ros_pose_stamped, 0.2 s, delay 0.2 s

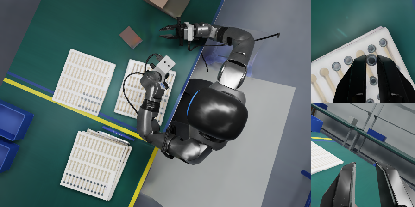R 270 -219 159, 82 53 20, 40 -80 45, 17. L 196 -97 67, -26 -42 -87, -93 33 12, 8. Camera 175 62 1099, 1 -3 -100, -91 -41 0
right_pose: {position: {x: 0.2703, y: -0.2189, z: 0.1592}, orientation: {x: -0.547, y: -0.316, z: -0.775, w: 0.037}}
right_gripper: {position: 0.0171}
left_pose: {position: {x: 0.1958, y: -0.0966, z: 0.0670}, orientation: {x: 0.569, y: -0.781, z: 0.096, w: 0.239}}
left_gripper: {position: 0.0084}

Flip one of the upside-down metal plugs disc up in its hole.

right_pose: {position: {x: 0.2701, y: -0.2211, z: 0.1585}, orientation: {x: -0.549, y: -0.319, z: -0.772, w: 0.032}}
right_gripper: {position: 0.0184}
left_pose: {position: {x: 0.1997, y: -0.1010, z: 0.0533}, orientation: {x: 0.543, y: -0.819, z: 0.095, w: 0.161}}
left_gripper: {position: 0.0024}
